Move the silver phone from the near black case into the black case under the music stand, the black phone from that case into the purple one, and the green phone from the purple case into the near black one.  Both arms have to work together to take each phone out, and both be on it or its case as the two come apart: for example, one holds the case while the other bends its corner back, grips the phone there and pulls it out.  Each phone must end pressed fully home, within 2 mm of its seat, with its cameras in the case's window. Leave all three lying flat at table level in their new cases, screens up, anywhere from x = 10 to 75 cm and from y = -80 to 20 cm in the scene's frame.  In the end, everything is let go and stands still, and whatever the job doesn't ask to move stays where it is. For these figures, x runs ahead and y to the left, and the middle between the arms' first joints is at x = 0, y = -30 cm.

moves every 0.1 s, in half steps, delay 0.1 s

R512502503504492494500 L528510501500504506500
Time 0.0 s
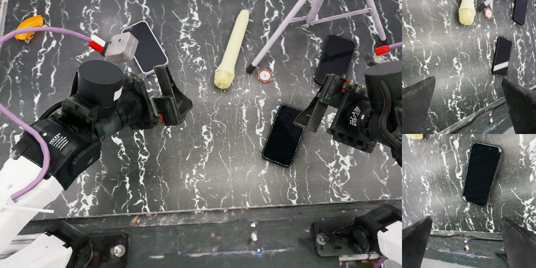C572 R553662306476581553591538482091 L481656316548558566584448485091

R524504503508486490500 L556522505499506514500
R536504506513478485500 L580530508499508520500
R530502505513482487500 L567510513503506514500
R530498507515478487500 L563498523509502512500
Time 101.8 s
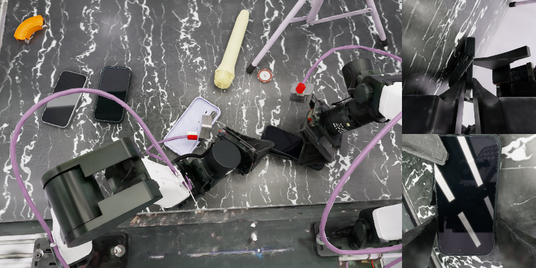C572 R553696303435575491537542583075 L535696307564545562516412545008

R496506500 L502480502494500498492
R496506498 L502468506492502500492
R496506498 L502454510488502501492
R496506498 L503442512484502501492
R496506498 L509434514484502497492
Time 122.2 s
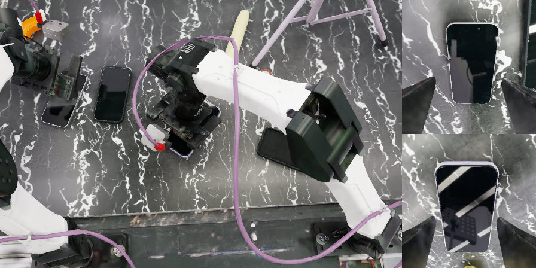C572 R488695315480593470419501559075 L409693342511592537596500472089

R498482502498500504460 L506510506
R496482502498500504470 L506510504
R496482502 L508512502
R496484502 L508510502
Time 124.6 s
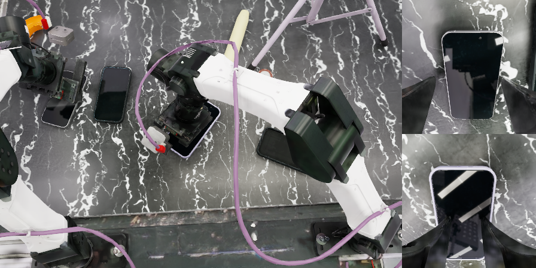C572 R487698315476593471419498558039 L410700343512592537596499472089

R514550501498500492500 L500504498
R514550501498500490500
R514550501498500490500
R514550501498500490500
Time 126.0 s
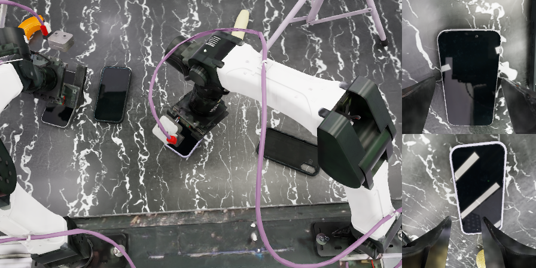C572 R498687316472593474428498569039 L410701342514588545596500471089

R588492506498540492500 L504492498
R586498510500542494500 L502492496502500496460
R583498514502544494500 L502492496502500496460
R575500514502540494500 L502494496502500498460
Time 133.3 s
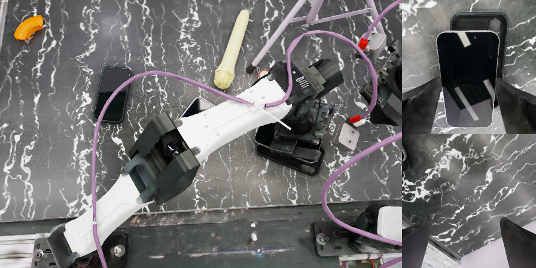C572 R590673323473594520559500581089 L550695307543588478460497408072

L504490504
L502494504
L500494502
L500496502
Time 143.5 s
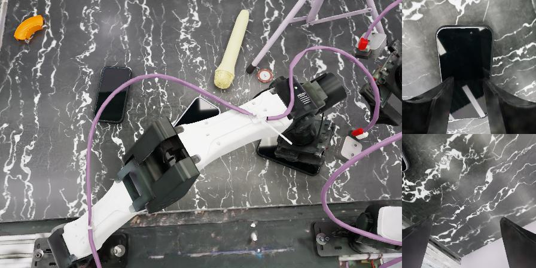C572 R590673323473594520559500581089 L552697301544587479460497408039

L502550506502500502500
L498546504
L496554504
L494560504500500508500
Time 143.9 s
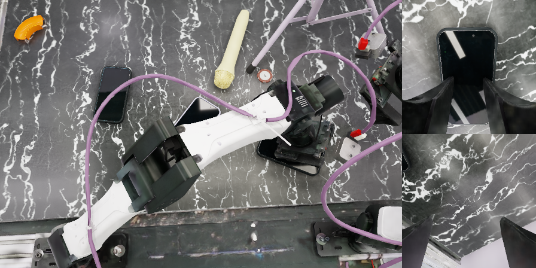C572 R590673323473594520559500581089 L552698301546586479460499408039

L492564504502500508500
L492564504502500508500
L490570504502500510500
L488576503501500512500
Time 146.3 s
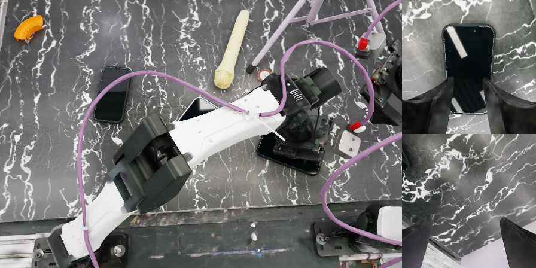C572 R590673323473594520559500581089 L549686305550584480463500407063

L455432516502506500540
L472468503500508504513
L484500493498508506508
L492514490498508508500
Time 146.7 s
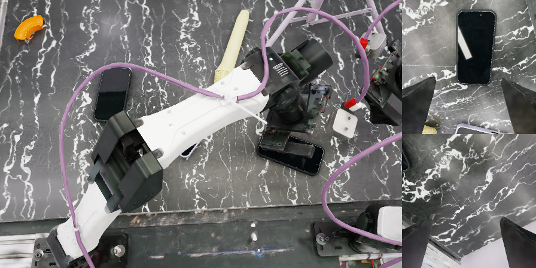C572 R590673323473594520559500581089 L545678307552584481464501407089

L496514494498506506500
L500514494500506504500
L500514496500506504500
L500518498
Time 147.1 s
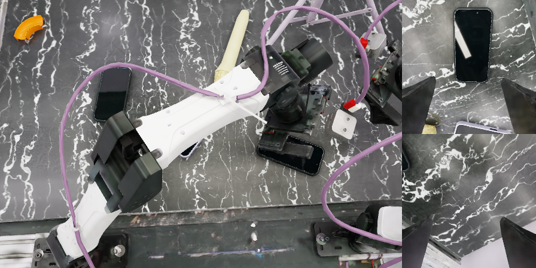C572 R590673323473594520559500581089 L544677307551584481462501407089

L500518498
L500520500
L500520498
L500514498
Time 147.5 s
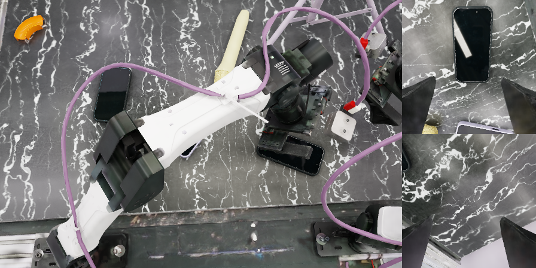C572 R590673323473594520559500581089 L544679307549584480461501408089

L500506498
hold
hold
hold
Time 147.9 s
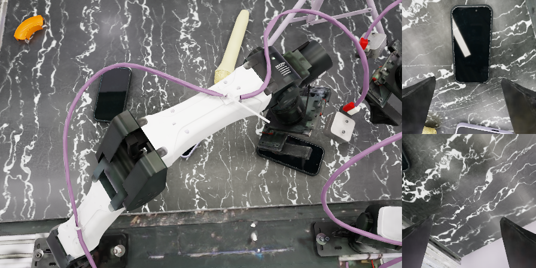C572 R590673323473594520559500581089 L544680307549585479461500408089

hold
hold
hold
hold
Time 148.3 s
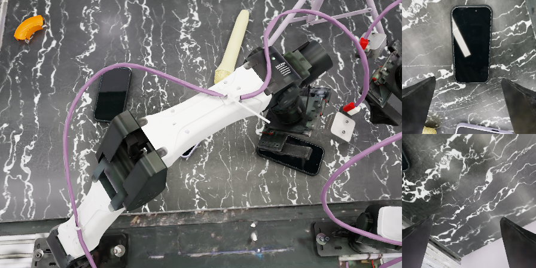C572 R590673323473594520559500581089 L544680306549585479461500408089

hold
hold
hold
hold
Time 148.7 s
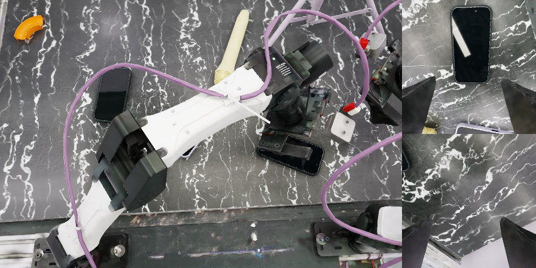C572 R590673323473594520559500581089 L544680306549585479461500408089

hold
hold
hold
hold
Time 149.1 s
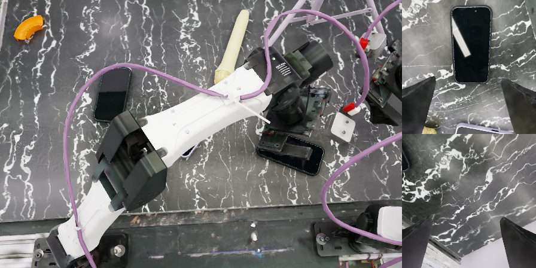C572 R590673323473594520559500581089 L544680306549585479461500408089

done
